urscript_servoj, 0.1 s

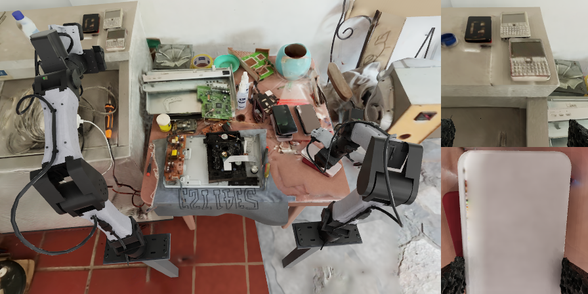R joints -19 87 47 -42 -13 -56, 262 -360 31, 19 16 -97, 62 -79 -1, 66. L joints 14 95 101 -28 13 5, 494 394 381, 93 -1 -36, 0 -100 1, 81. Camera -189 33 895, 53 -2 -85, -7 -100 -2
servoj([-0.3252, 1.5217, 0.8159, -0.7281, -0.2187, -0.9806]) # right
rq_move(77) # right
servoj([0.2431, 1.6532, 1.7676, -0.4942, 0.2268, 0.0826]) # left
rq_move(37) # left

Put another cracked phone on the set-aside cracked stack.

servoj([-0.3185, 1.4922, 0.9002, -0.8400, -0.2148, -0.9644]) # right
rq_move(112) # right
rq_move(35) # left
